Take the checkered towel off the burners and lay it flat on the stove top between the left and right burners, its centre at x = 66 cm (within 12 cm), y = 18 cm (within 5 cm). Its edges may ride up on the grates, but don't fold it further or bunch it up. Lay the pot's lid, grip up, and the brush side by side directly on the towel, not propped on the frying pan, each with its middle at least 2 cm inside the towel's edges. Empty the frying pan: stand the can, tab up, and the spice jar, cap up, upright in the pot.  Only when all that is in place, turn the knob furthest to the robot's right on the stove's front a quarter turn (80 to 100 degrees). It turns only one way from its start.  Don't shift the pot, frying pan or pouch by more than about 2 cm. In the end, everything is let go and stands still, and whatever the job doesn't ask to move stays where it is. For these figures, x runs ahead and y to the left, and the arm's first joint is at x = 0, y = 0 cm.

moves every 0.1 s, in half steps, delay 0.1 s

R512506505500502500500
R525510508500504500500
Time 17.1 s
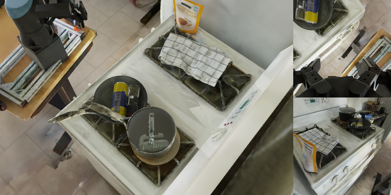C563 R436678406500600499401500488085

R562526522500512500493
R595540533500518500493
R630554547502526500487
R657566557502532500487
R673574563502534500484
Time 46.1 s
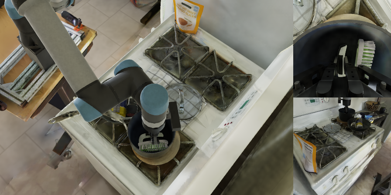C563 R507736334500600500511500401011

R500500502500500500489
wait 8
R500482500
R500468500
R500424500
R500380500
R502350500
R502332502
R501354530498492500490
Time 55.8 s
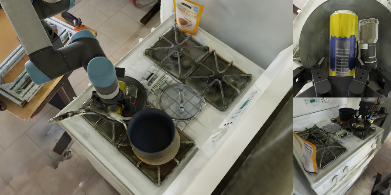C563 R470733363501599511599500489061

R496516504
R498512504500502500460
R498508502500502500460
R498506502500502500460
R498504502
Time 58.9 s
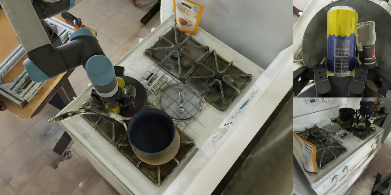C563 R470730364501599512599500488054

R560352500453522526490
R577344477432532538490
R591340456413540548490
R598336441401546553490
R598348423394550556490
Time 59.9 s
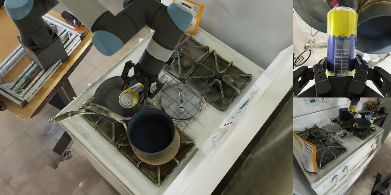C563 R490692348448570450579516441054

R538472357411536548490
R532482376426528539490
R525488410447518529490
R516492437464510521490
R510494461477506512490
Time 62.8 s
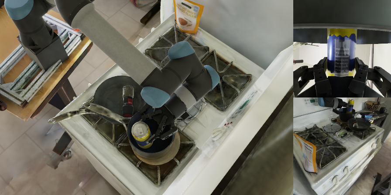C563 R496710325423522440562501421054

R500528504
R500520504
R500512504
R500508504
R500506504
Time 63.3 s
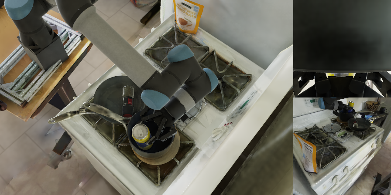C563 R496713325423522440562501421054

R500504504
hold
hold
hold
hold
R500498500502500500516
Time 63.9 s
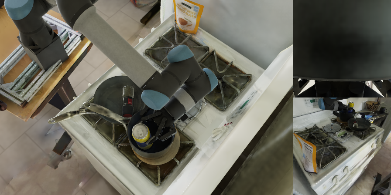C563 R496714325423522440562501421054

R500498500502500500516
R500498500502500500516
R500498500500500500516
R500498500500500500516
hold
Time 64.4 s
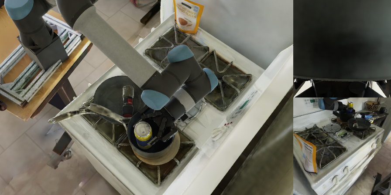C563 R496714325423522440562502421068

hold
hold
hold
hold
hold
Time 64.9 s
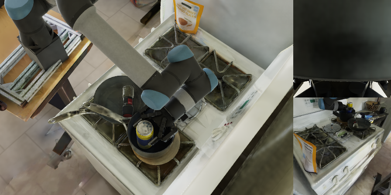C563 R496714325423522440562502421070

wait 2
R511492507
R521488516
R541478532
R558474548502500498500
R555472554511494495500
R549470557517490490500
R534462562532480481500
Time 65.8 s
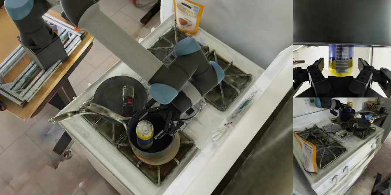C563 R502710330424524440562502422070

R524450569545472472500
R512442582562460462500
R505436595575452453500
R490450604586444446494
R477464610590440442494
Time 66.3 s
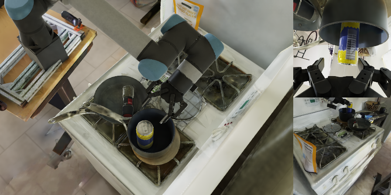C563 R505703341438550440573510433070

R457494610592436439487
R441516613592436439487
R430538600592436439484
R423550589590438438487
R429556553584444444490
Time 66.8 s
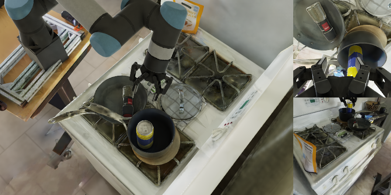C563 R498703357475589461593510465058

R436558522575450447493
R452548501558462457500
R463538488543472468500
R477526488528482479500
R485516491517490488500
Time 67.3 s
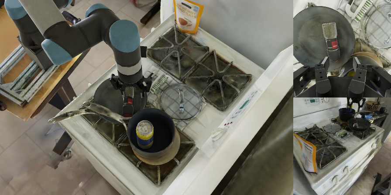C563 R489711362504600494599495489050

R491510493509494493500
R494508497504498496500
R496506498
R498506500
R498504498
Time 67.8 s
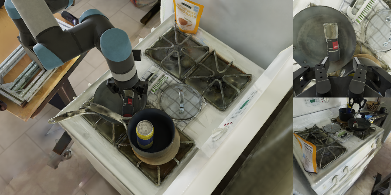C563 R488712361509600499599491492049

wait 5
R496512500502496504500
R492524497503494506500
R482554494507488511500
R475578492509482515500
R473588489509482515500
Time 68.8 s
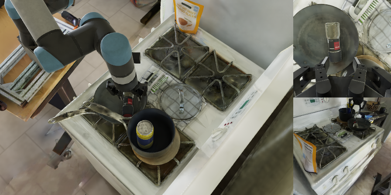C563 R487715360507600501600493494049

R475594492507484513500
R480586494505490511500
R488580497503494506500
R492570497
R496564498
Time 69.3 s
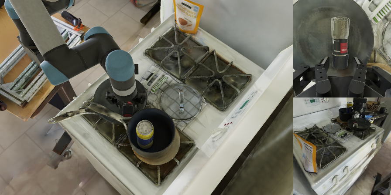C563 R484728359500600505600499501049

R498556498
R498548500
R498534500
R498522500
R498512500500500500460
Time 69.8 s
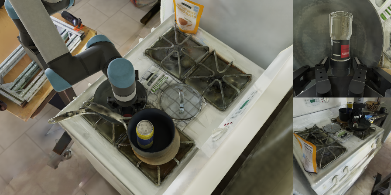C563 R483736359500600506600500501049

R498506500500500500460
R498502500500500500460
hold
R500498500500500500460
R500498500500500500460
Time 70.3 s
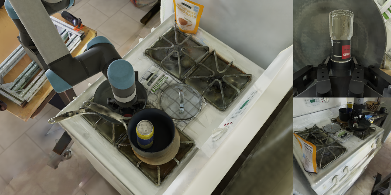C563 R483738359500600505600500501040

R500498500500500500460
R500498500500500500460
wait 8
R500484500
R500470500
R500432500
R502398498
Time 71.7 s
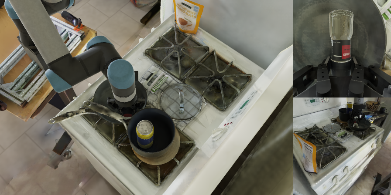C563 R483737359500600506600500501040

R513376495487506505490
R523362494475512510490
R543358492452524521490
R563358490431536532490
R577356489414546540490
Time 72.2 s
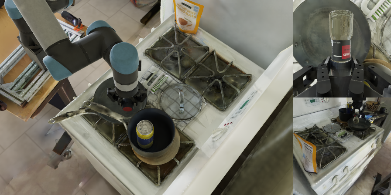C563 R485721359495600497600505496040

R590352488401552543490
R594354485395554546490
R596358481391556546490
R592374467391556548490
R587388452389556548490
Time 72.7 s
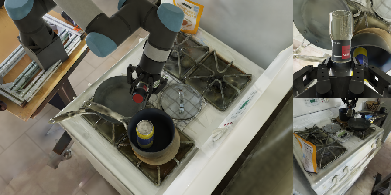C563 R496700356465583457591520464040

R575416431393552546490
R565440414397548544490
R553462409412540540490
R543480408422534535490
R534490421439526528490
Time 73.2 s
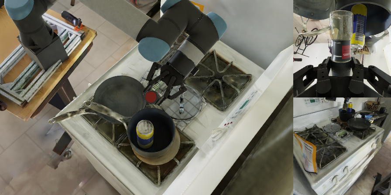C563 R505689345433542439571512430040

R524496434452520523490
R517498451464514517490
R509500467475510512490
R506500480483506506490
R503500488492504503490
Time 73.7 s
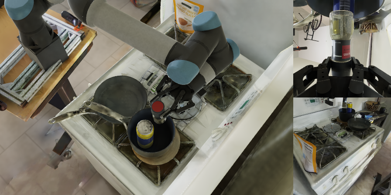C563 R509688336423518439562502422040

R503500494
hold
hold
hold
hold
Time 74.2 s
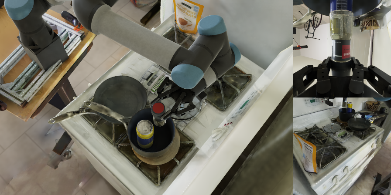C563 R509688335422515440561501421040

hold
hold
hold
R500514502
R500526502
R498558502
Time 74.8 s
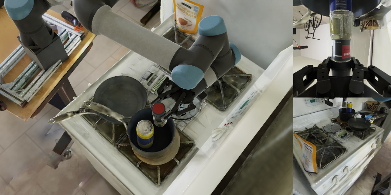C563 R509688335422516440561500421040

R498584502
R498604502
R500616502
R500606500
R500594500
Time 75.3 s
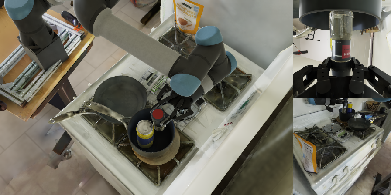C563 R509701335422516440561500421040

R500576500
R498562502
R498548502
R498540502
R500528502
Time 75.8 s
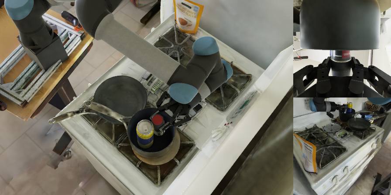C563 R509711335422516440561500421040

R500518500
R500512500
R500506500
R500504500
hold
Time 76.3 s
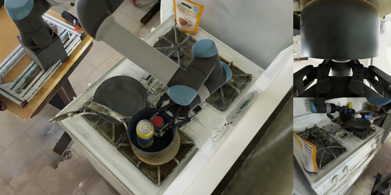C563 R509714335422516440561500421040

hold
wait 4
R500500500500500500516
R500500500498500500516
R500500500498500500516
R500500500498500500516
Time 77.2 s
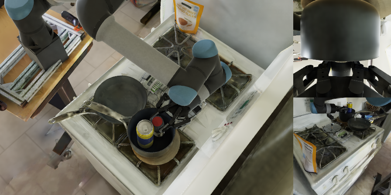C563 R509714335422515440561500421040

R500498500500498500516
hold
hold
hold
R500494500
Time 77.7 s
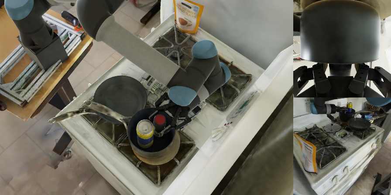C563 R509715335422515439561501421056

R500494502
R500494502
hold
hold
R513496509
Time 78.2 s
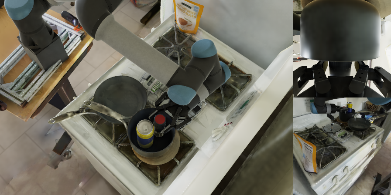C563 R509714335422515439562500421056

R524494518
R545484538500502498500
R559480556
R543460580499508488500
R521442598500512480500
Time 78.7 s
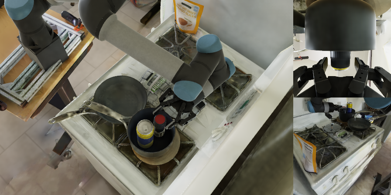C563 R513711339422516439561499421056

R475434618499520468500
R437426635498526456500
R391448636499530450493
R357470633499532446493
R329498626499532444488
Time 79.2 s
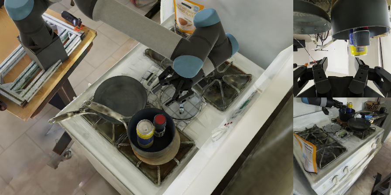C563 R509701356420529447552489415056

R314518619499532444488
R304530612497532443487
R301538609497532443490
R299544605498534442488
R297548601498534440490
